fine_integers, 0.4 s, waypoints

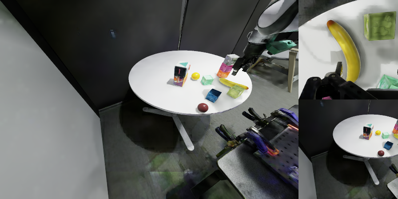R 457 -174 115, -3 2 -100, 6 100 2, 88. Camera 222 510 455, 65 -25 -71, -43 -90 -8
45671,-17391,11523,-904,-31143,-349,8820

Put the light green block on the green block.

40135,-13568,8989,821,-31344,-52,8820
